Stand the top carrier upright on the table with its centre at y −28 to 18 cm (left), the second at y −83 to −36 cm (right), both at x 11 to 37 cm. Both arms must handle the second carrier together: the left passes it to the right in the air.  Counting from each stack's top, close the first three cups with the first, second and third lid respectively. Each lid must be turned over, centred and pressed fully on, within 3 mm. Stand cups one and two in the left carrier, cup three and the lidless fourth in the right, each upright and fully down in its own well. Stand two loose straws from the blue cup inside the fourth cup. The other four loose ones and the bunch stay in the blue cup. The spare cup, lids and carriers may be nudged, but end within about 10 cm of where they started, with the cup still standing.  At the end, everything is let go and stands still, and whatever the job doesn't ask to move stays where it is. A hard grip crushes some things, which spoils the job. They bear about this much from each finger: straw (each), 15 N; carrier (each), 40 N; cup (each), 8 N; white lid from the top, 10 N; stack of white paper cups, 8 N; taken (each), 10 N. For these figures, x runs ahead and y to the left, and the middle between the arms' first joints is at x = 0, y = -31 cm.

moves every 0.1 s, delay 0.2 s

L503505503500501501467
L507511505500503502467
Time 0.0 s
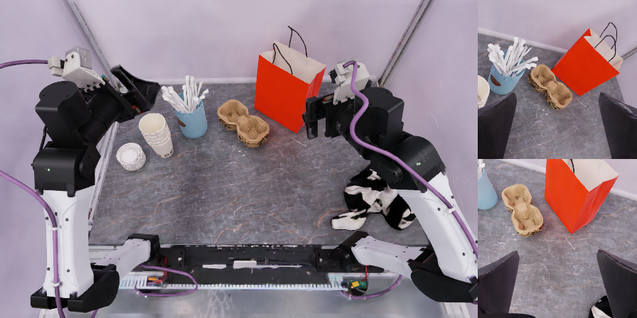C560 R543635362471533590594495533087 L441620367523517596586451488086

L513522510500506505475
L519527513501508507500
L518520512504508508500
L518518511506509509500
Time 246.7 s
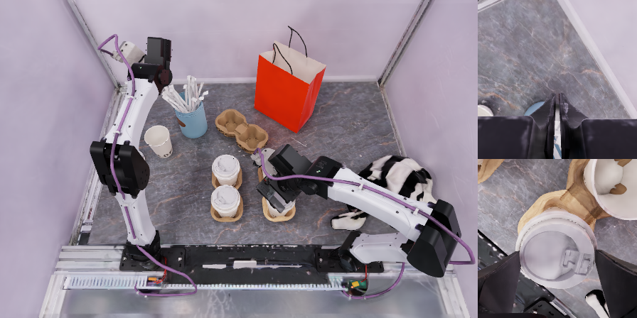C560 R523707337465589529565500576081 L423675427448557563556467576004

R499466501 L498484501505509501500
R499459503 L497476500507512501500
R498459505503500503500 L497468499509514502500
R512471508505503504505 L497463499511515502500
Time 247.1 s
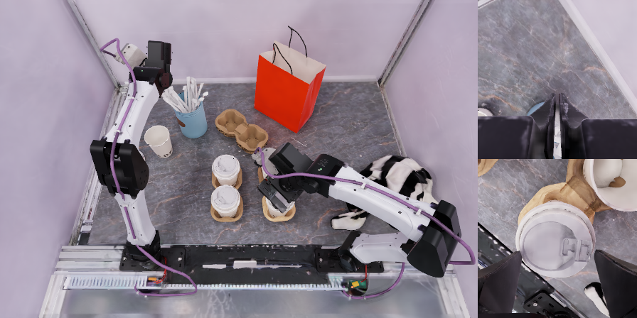C560 R525703336467590528565500576081 L423679428451557565560468573004

R525480511508505506505 L498461501512515502500
R536482515511508509500 L499462502512514501500
R540485516513508511500 L500464503511513501500
R534487517513507510500 L501467502510512501500
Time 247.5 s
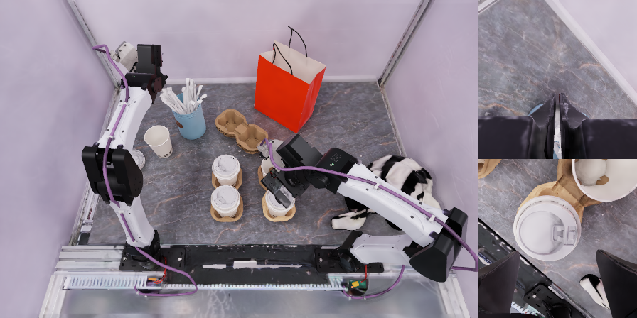C560 R529696338465588533568500573085 L421675428459554573569466564004

R531488519514505511500 L502469501509511501500
R529487522515505511500 L502469499509511501500
R528487522515504511500 L502469498509510500500
R528484523516503511500 L501468498510509500500
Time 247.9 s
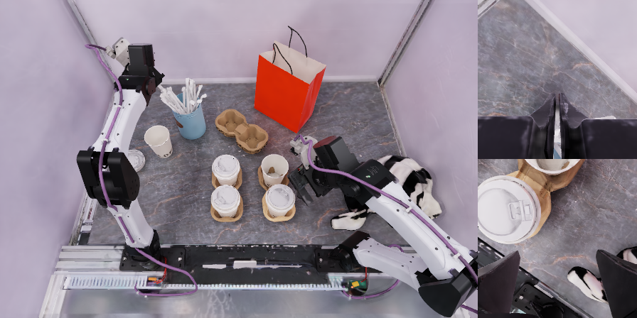C560 R545695340464582545577499564085 L421673429466551579576465555004

R528483524517502511500 L500468498510509500500
R527484523517501510500 L501469498510508500500
R527483523518500510500 L501468498510509500500
R526482523519499510500 L500467497510509500500
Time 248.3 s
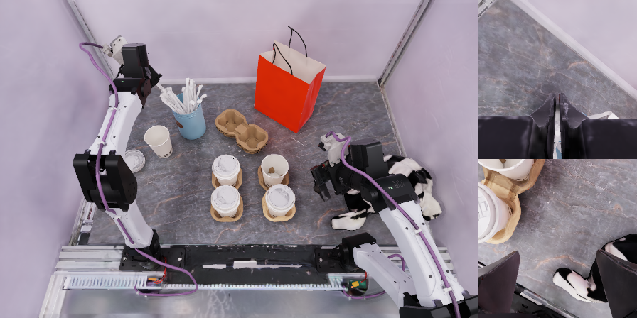C560 R558694344464573558585500552085 L420671429472548583580464548004

R518483521516496508500 L500466497511510501500
R510483518515494505500 L500465496511511501500
R497483514513491502500 L501465497511511501500
R494485512510492502500 L501464497511511501500
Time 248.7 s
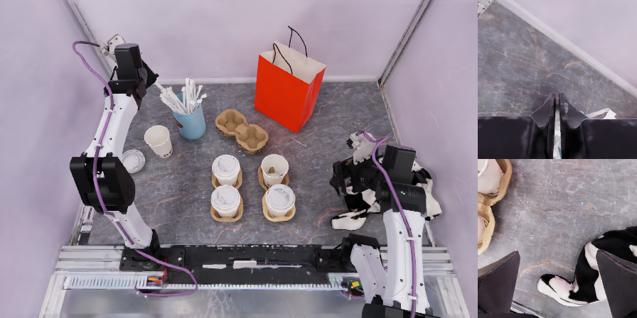C560 R570692348466564568590502543085 L419669429478546586583462541004

R496487511508494501500 L501465497511511501500
R498488511508496500500 L501466496511512501500
R499488511507497500500 L501466496511512501500
R499489511507497500500 L501465496511512501500
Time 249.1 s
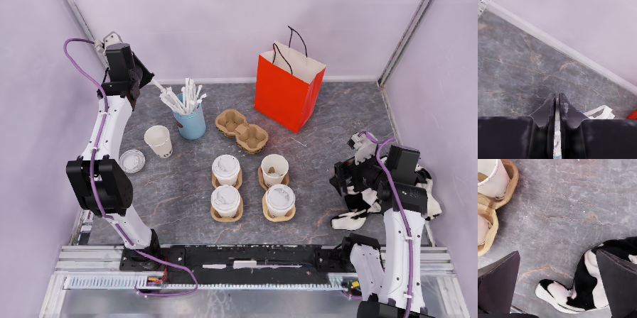C560 R569691348461561569588502548085 L418666428485542589586461533004

R499490510506497500500 L502465496511511501500
R500492507504498500500 L502465495511511501500
R500494505 L502465495511511502500
R500495502 L501465494511511502500
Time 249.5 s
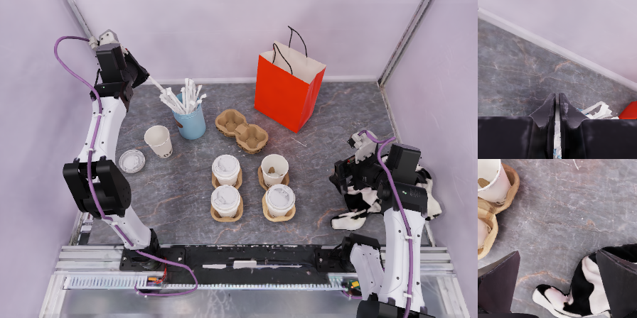C560 R568690350459558570586500550085 L417663428493539592588460524004

R500495501 L501465494511511502500
R500495500 L501465494511511502500
R500496500 L502465494511511502500
R500496500 L502464494511511502500
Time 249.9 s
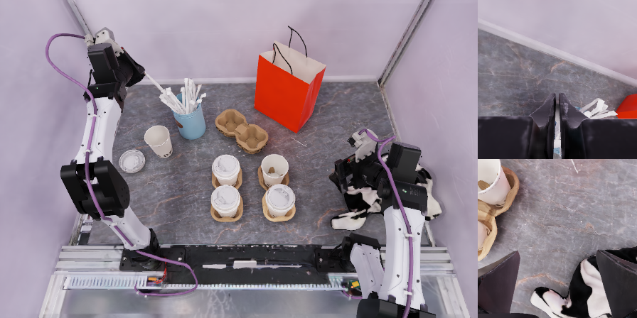C560 R568689351458557571586500551085 L416661428501536593590459515004

L502463494511511502500
L502462494512511502500
L502460494512511502500
R501502499 L502459495512511502500
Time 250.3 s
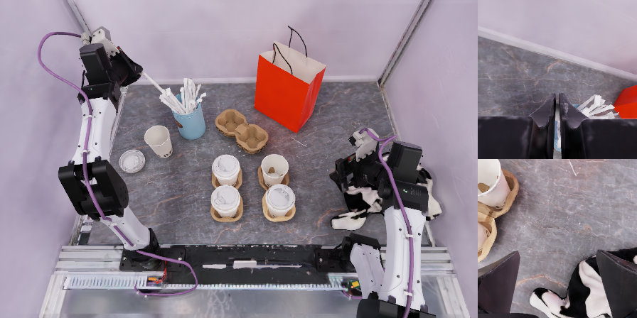C560 R568688351458556571586499551085 L415660428508534594591459507004

R501502499 L501457495512510503500
R500502499 L500454496512509503500
R500502499 L498453496511507503500
R500502499 L496454496509505502500
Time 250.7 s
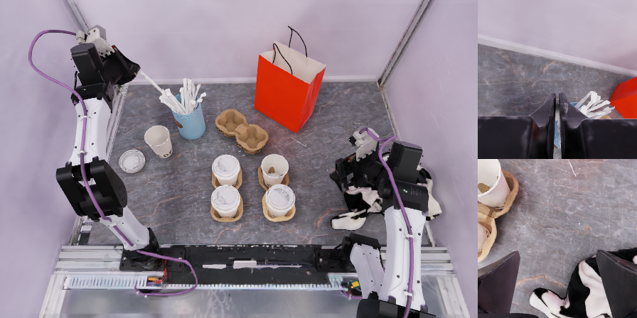C560 R568688351458556571586499551085 L414657427515530594591458499004

R501502499 L495457496507503501500
R500502499 L494462497504502501500
R500502499 L493467498
R500502499 L492470498
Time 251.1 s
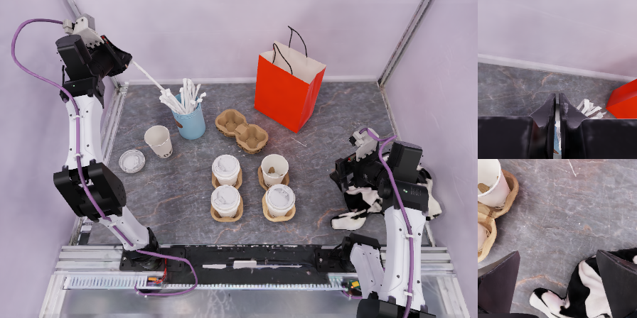C560 R568688351458556571586499551085 L412645426517522596592461493004

R500502499 L490471496
R500502499 L490470494
L490468491501503499500
L491466488501503499500
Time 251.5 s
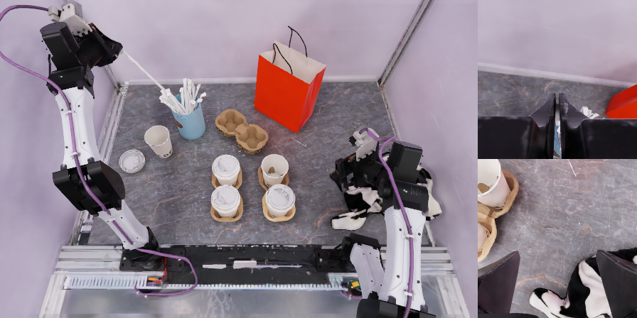C560 R568688351458556571586499551085 L407637427515521597592462494004

L490467484502503499500
L490465482503504499500
L497474483502505498500
L504481486501506498500
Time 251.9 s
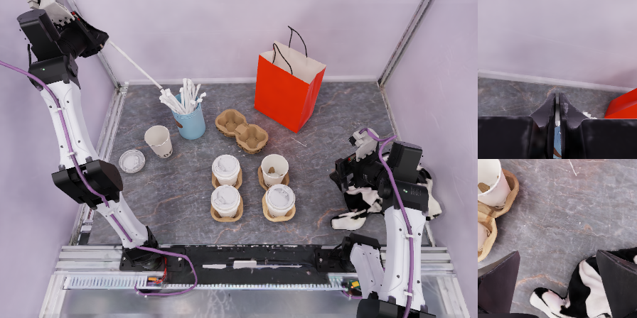C560 R568688351458557571586499551085 L401627425515518597592462493004

L521490487500510498500
L534493487499513498500
L545492484499516498500
L554490480500519499500
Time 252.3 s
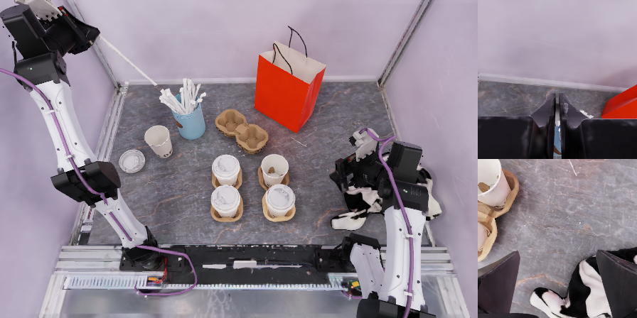C560 R568688351458557571586499551085 L400622422517517597592462490004

L554487479501518499500
L555484475502519499500
L555480471503519499500
L554479471503519499500
